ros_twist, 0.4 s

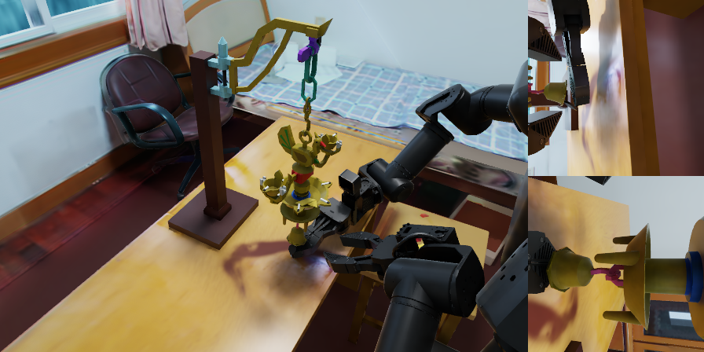R 433 18 38, 26 94 -21, 96 -27 -1, 0. L 335 13 101, 85 -16 -50, 16 99 -3, 60. Camera 149 592 760, 43 -66 -61, -84 -55 0

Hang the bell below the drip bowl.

right_twist: {linear: {x: 0.003, y: -0.034, z: 0.001}, angular: {x: 0.00, y: 0.00, z: 0.00}}
right_gripper: {position: 0.000}
left_twist: {linear: {x: 0.000, y: 0.000, z: 0.000}, angular: {x: 0.00, y: 0.00, z: 0.00}}
left_gripper: {position: 0.061}
